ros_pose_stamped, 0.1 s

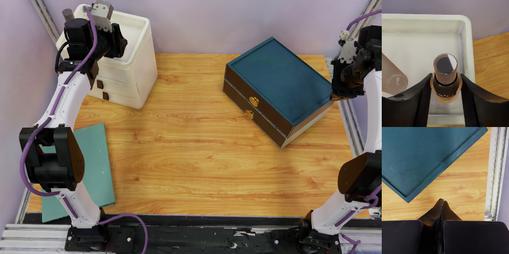R 363 -370 267, 48 -3 -88, -7 -100 0, 0. L 548 268 299, 92 -30 -26, -31 -95 4, 36. Camera -155 30 960, 51 1 -86, 2 -100 0
right_pose: {position: {x: 0.3626, y: -0.3704, z: 0.2668}, orientation: {x: 0.969, y: -0.032, z: 0.246, w: 0.006}}
right_gripper: {position: 0.0000}
left_pose: {position: {x: 0.5485, y: 0.2680, z: 0.2995}, orientation: {x: 0.784, y: -0.112, z: 0.601, w: 0.108}}
left_gripper: {position: 0.0360}

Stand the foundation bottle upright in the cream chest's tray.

right_pose: {position: {x: 0.3628, y: -0.3704, z: 0.2669}, orientation: {x: 0.969, y: -0.032, z: 0.245, w: 0.006}}
left_pose: {position: {x: 0.5655, y: 0.2731, z: 0.2838}, orientation: {x: 0.766, y: -0.120, z: 0.624, w: 0.099}}
left_gripper: {position: 0.0296}
